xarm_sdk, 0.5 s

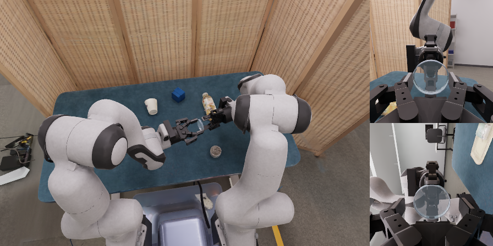R 416 -132 218, -34 94 0, 0 0 -100, 85. L 406 -108 217, 34 -94 0, -94 -34 0, 56. Camera -136 -11 1129, 53 -3 -85, -7 -100 0
right.set_servo_cartesian([415.5, -131.9, 217.7, -90.1, -0.1, 19.6])
right.set_gripper_position(850)
left.set_servo_cartesian([406.3, -108.0, 216.9, 26.6, -89.9, 83.1])
left.set_gripper_position(560)

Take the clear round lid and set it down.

right.set_servo_cartesian([414.2, -132.4, 218.7, -90.1, -0.1, 19.6])
right.set_gripper_position(306)
left.set_servo_cartesian([406.2, -108.1, 216.7, -0.7, -89.9, 110.5])
left.set_gripper_position(158)
